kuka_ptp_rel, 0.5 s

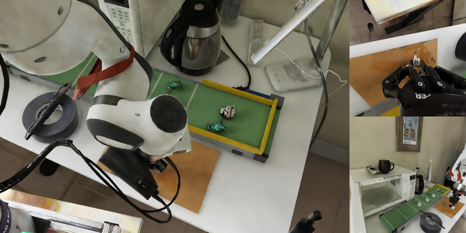R joints -33 13 -13 -153 44 151 -65, 262 -240 40, 11 28 -95, 37 88 30, 29. Camera -52 -413 818, 51 12 -85, 23 -97 0

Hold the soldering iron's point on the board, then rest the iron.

PTP_REL {A1 0.11, A2 0.06, A3 -0.16, A4 0.25, A5 -0.82, A6 -0.38, A7 0.82}
GRIP(51.2)
